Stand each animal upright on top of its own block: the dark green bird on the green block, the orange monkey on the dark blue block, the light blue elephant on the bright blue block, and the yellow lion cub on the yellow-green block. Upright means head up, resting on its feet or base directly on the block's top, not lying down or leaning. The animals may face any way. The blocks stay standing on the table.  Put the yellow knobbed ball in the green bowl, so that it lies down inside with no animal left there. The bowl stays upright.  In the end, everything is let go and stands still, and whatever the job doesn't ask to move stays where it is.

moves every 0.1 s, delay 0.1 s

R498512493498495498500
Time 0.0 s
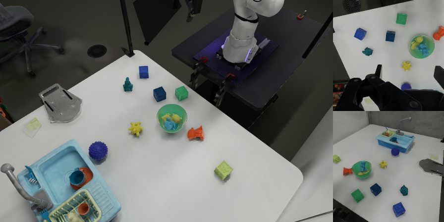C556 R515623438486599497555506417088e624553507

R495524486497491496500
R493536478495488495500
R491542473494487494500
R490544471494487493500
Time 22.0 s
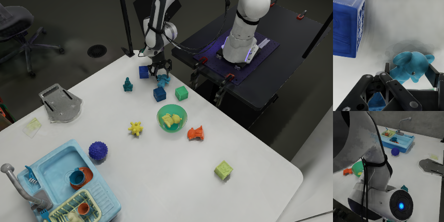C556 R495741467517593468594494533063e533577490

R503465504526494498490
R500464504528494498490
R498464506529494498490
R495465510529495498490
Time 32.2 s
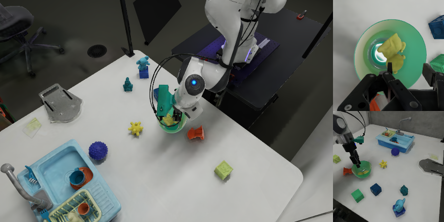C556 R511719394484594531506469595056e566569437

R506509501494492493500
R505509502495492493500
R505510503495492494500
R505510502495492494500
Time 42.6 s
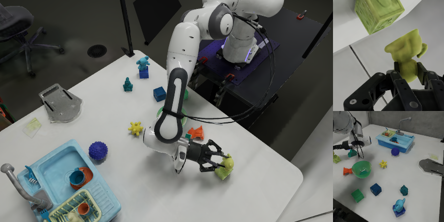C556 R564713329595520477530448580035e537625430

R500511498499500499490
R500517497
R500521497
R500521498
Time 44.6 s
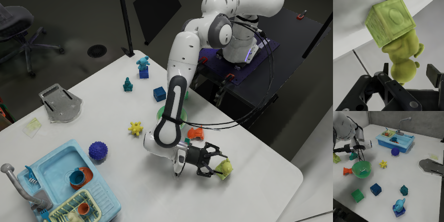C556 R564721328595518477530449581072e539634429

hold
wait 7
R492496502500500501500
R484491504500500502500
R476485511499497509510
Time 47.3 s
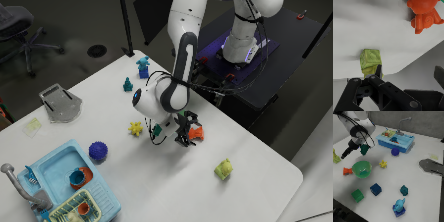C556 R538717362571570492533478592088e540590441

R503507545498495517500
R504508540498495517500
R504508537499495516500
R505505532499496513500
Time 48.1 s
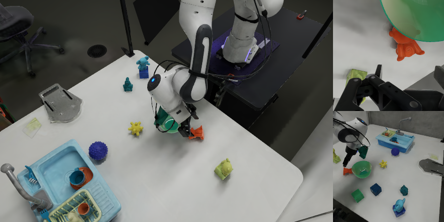C556 R536725375552585494529490595088e546579444

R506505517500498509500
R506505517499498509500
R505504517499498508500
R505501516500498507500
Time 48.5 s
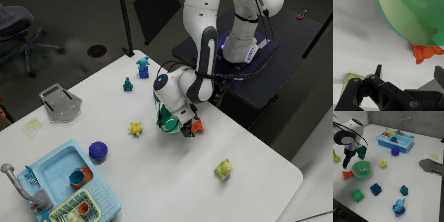C556 R537728376546589494527493596088e547579443

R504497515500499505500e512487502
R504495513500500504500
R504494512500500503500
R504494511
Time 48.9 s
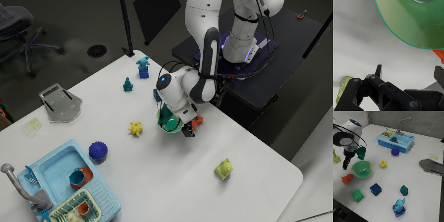C556 R537729377543590495525494597088e548578443

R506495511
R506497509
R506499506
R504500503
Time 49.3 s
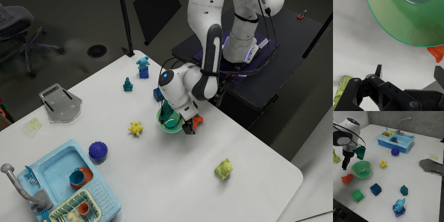C556 R537727379541591495526494596088e550575444

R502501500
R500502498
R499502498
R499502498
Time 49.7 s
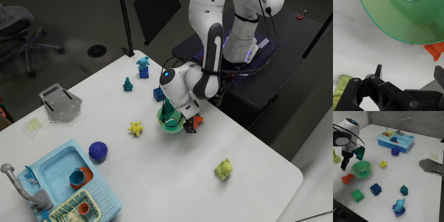C556 R538727380541591495526494596088e551575444

R499502498
R499502498
R499502497
R499502497
R499502497
R499502498
R500500502500495501500
R502498507500491502500
R502497514501484504500
R502495520502478506500
R502493526502474508500
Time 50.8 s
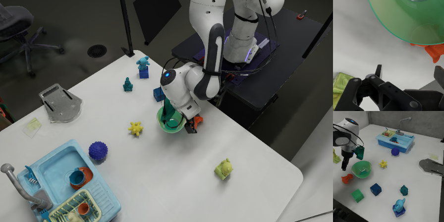C556 R538728380540592497518496598088e551574443

R503490530503473508500
R504488533503473508500
R504487534503472508500
R503487534502472508500
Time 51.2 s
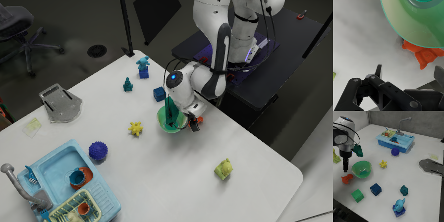C556 R539727385533594507492496600088e554573443

R503489532502474508500
R502490526501480507500
R502493523501482507500
R501494521501482507500
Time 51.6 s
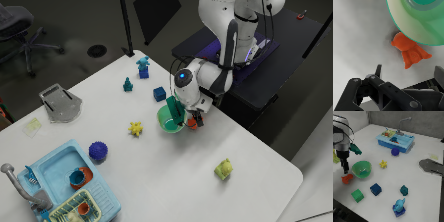C556 R539726391525596514470494595088e558570443

R501495520501482507500
R501497518501480507500
R501499517501479507500
R501500515501481506500e505494504
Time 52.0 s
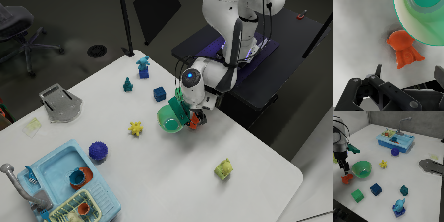C556 R539727394518597518454492589088e560568443

R501498513501487505500e503494506
R500496511501492503500
R501495508500497502500
R501495507
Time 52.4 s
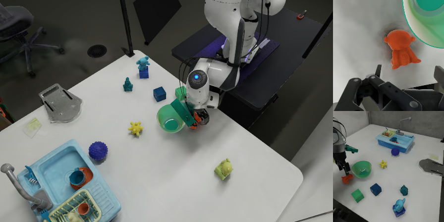C556 R539728396512597521444490582088e561568442

R501495507
R501495507
R502495506
R502495504
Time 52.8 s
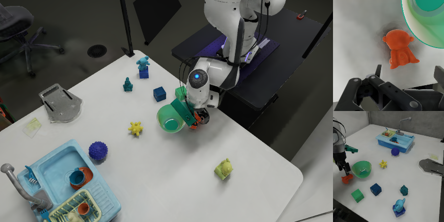C556 R539728397511597521443489581088e561568443

R502496502
R501498500
hold
hold
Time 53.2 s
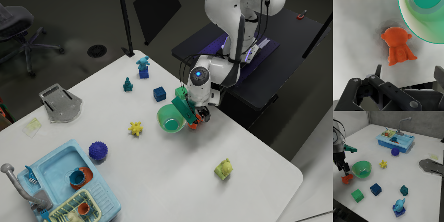C556 R540726398510597520443489581088e561567444

hold
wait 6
R501511502500500501500
R502520504499500502500
R503529506
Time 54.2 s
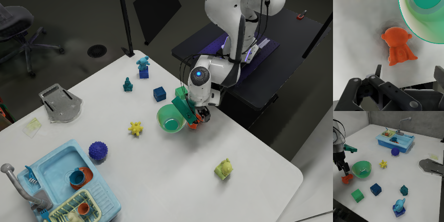C556 R540727398510597520443489582088e561567444

R503536508
R502534507
R501531505
R499524503
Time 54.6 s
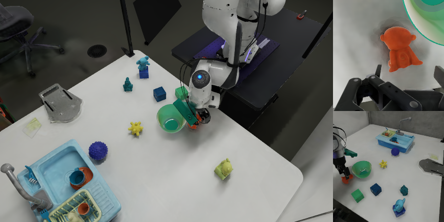C556 R541735400510598519444490582088e558571441

R497519501
R496515499
R495513498
R495510498
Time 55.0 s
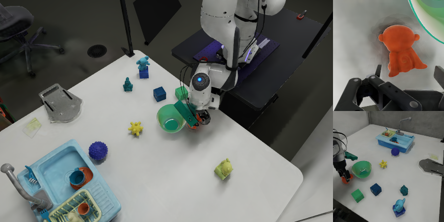C556 R542739401510598519444490582088e557574438

R495508498
R495506498
R494505498
R494505498
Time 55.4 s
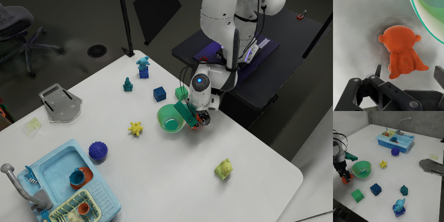C556 R542740401510598519444490582088e556575438

R496504498
R498504498501500500460
R499502499501500500460
R499501500500500500460
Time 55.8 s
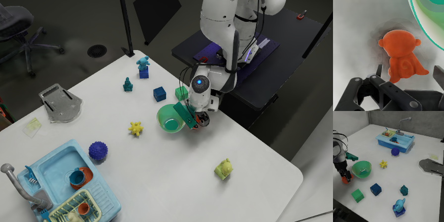C556 R541742400509598519443489582081e556576436

R500499501500500500460
R500498501500500500460
R501498500500500500460
R501499501500500500460
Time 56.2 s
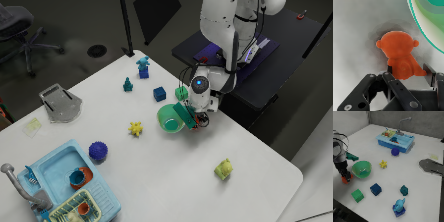C556 R541742400508598519444489582056e556576436

R501499501500500500460
R501499501500500500460
R501499501500500500460
hold
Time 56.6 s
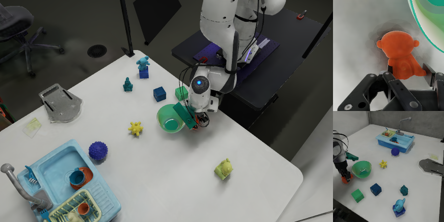C556 R541742400508598519443489582055e557576436

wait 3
R501494501
R501488501
R501476501
R501465501
R502466503
R505471505
R508480508
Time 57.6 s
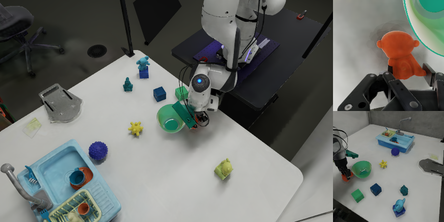C556 R539737398507598519443488581055e558574438

R509486509
R509489509501501497490
R507490507
R504492504
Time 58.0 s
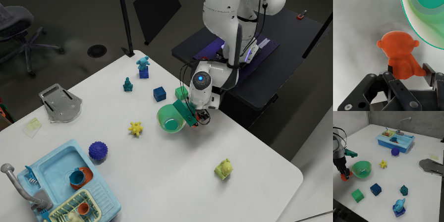C556 R540735400508598520443488582055e559571440

R502495502
R501498500
hold
R500502499
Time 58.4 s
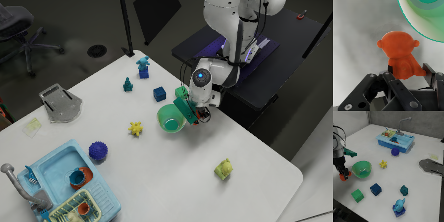C556 R541732401509598520444488582055e560569442

R499502499
R499502499
R499502499
R499502499
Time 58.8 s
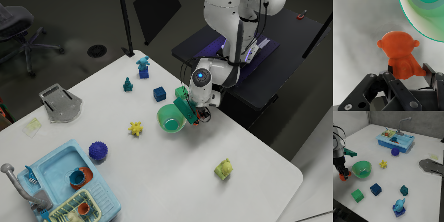C556 R541732401509598520444489582055e560569442

R499502499
R499502499
R499502499
R507499489500504500490
R514497480500508500490
R521494468500512500490
R525493460500514500490
R525492457500514501490
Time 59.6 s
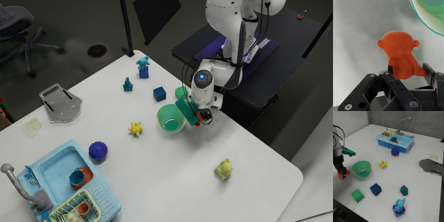C556 R545731396511598518449490585055e561569441

R525493456501515501490
R525495456501516501490
R523497457501516501490
R523505456500518500490
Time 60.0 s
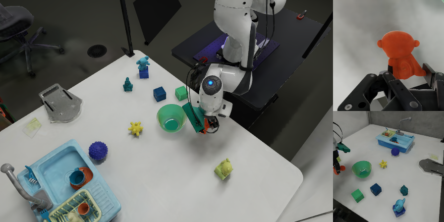C556 R553728384514598516460490591055e564569438

R523512456500521500490
R518514465501518500490
R511523475501515500490
R505531483501513501490
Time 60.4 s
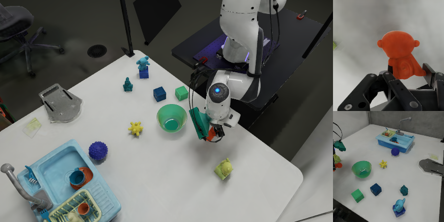C556 R560729374517598513476491597055e566572434

R500533488501510501490
R497534490500507501490e489527482
R495530490499505502490e490524485
R494525491499504502490
